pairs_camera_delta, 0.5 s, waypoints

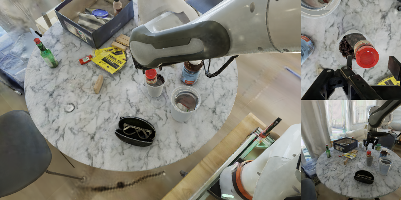R 6 -114 770, -2 45 89, -96 23 -14, 62. Camera 844, 0 -45 -89

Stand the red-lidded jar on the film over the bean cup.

position x=+30 y=+11 z=-52 rotation rx=-0.2 ry=+1.0 rz=-0.4 grip=-1
